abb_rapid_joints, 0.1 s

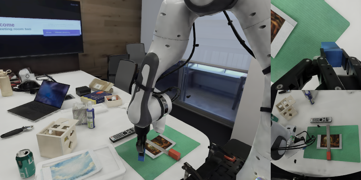R joints 27 33 -9 -140 19 169 -36, 437 104 114, -3 -5 -100, -59 81 -2, 30. Camera -35 570 662, 71 -62 -34, -65 -76 2
MoveAbsJ [26.9,33.1,-9.0,-139.6,18.6,169.1,-36.4], vmax, fine, tool0;
g_MoveTo 30.0;

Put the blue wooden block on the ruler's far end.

MoveAbsJ [23.3,35.4,-10.4,-133.6,19.4,164.0,-35.1], vmax, fine, tool0;
g_MoveTo 0.0;
